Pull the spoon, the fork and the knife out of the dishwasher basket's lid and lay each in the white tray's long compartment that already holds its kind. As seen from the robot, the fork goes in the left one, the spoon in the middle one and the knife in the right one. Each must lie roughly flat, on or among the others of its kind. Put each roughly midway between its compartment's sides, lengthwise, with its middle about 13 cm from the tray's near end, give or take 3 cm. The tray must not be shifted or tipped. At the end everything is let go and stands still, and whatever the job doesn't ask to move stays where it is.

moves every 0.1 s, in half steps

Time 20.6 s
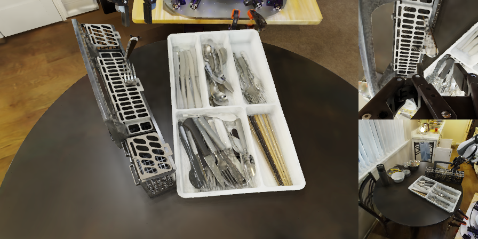C563 R477583348495588453579532553046e538465455

R490502494498498508500
R490502494498498508500
R493502495499498505500
R495502499
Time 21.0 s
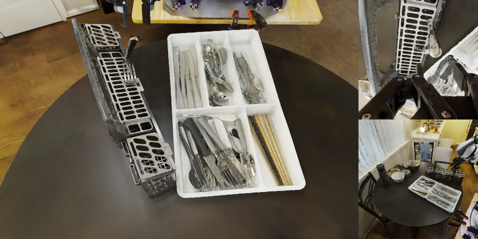C563 R476583347493588452577535553046e538465454

hold
hold
hold
hold
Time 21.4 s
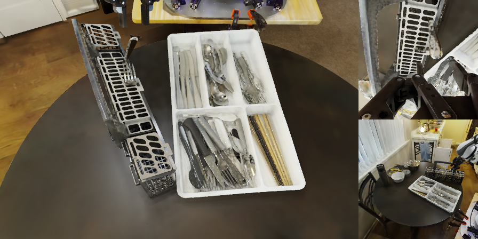C563 R475583348493588452577535553046e537465454

hold
R499520494499500503500
R494538490499498505500
R493548488499498505500
R488550491
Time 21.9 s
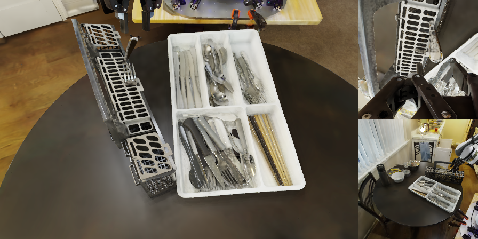C563 R475587347492587451576537553046e536465450

R484542493
R482532492
R483524494
R487518494
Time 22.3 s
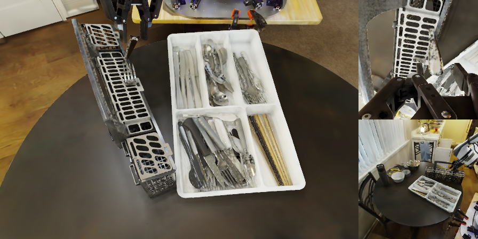C563 R473592346491587451576537553046e534466444

R490516494
R491514496
R491514496
R491512496
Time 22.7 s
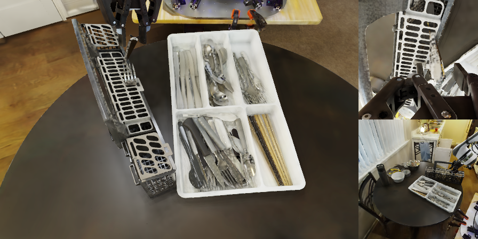C563 R472595346491587451576538553046e533466441

R491510496
R494506497
R496502498
hold
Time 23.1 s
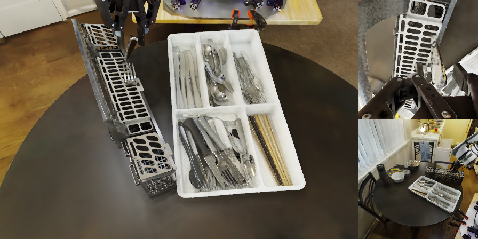C563 R471596346491587451576538554046e532467440

hold
hold
hold
R500500500500500500460
R500500500500500500460
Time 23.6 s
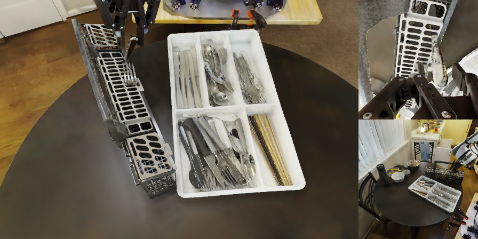C563 R471596346491587451576538553038e532467440

R500500500500500500460
R500500500500500500467
R500500500500500500476
R500500500500500500478
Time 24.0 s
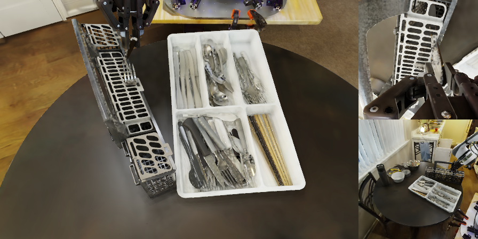C563 R471596346491587451576538553021e533467440

R500500500500500500478
R500500500500500500478
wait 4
R498494501
R497486502500502500490
R501470502498504501490
R504452500497508502490
R512436500494510501490
R521424504493512500490
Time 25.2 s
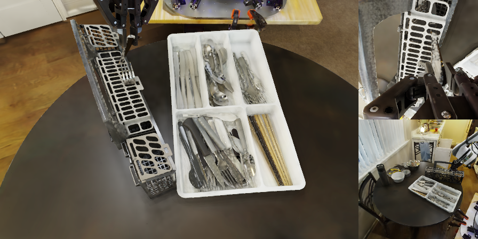C563 R471592344489587451577538551021e533466442

R532420507491512500490
R538418510491512500490
R544420512491512500490
R545422514493512500490
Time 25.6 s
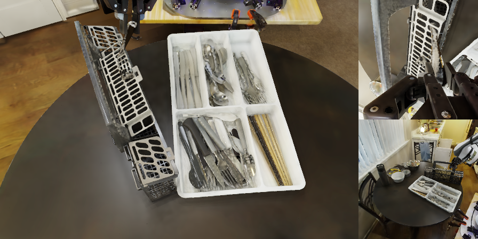C563 R474582343486585449580540545021e537465451

R544424516493514500490
R540428521493514500490
R536432523496510500490
R537432525497506499490
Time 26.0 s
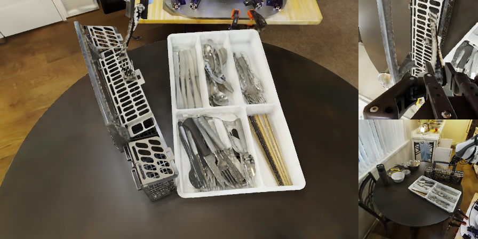C563 R479572342483583446582542539021e543465459

R537434525
R537434525
R528452525
R518472524
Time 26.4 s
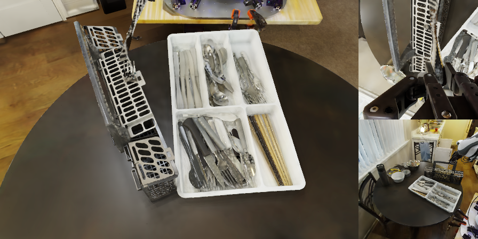C563 R483564342484582445582542538021e549466466

R509488525
R505498525505504501490
R503500521505504501490
R503500521505504501490
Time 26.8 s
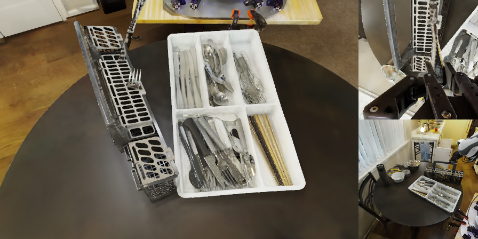C563 R484563343483582446582542538021e551466467

R504500519
R506500515
R505500509
R504500502
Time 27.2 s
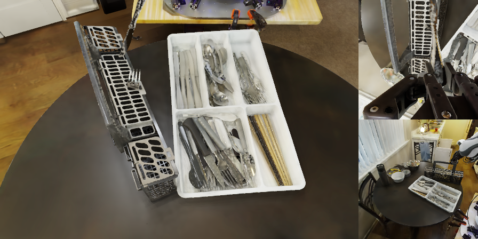C563 R484563345482583447583542538021e553467469

hold
hold
hold
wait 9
R498498497
